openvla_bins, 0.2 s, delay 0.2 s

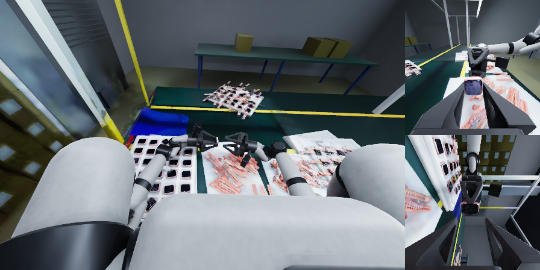R 113 34 615, -97 -18 14, 3 -71 -71, 57. L 63 33 618, 100 4 2, -1 70 -71, 36. Base. Camera 599, 4 -70 -71

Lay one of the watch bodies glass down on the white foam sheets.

127 128 128 128 128 128 164 128 127 127 128 129 129 72 128 128 128
